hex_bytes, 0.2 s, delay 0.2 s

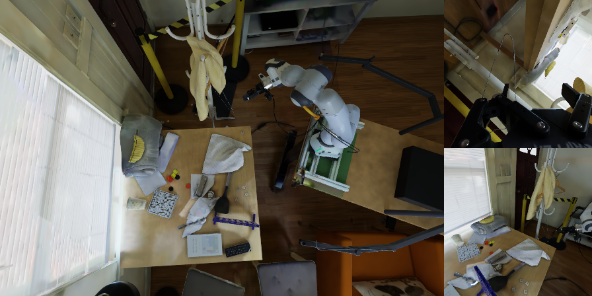R 155 1481 729, -84 36 -41, -1 -76 -65, 87. Camera 1552, 0 97 24, 100 0 0

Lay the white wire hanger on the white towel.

7DC7BE8027DD7F07FE045
